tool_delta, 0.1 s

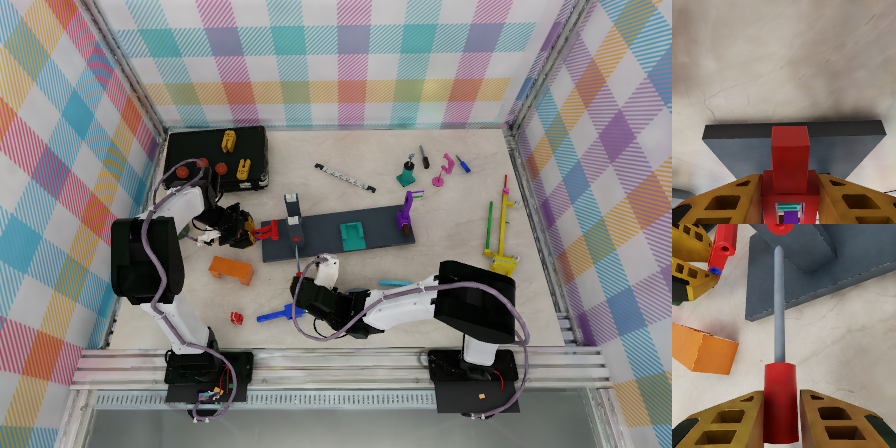R -96 889 350, -52 56 64, 79 60 11, 16. L -233 904 486, 49 87 7, -11 -1 99, 26. Camera 960, -1 87 50, 100 1 0

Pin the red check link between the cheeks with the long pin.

R500500500500500500484 L494505512500497498474
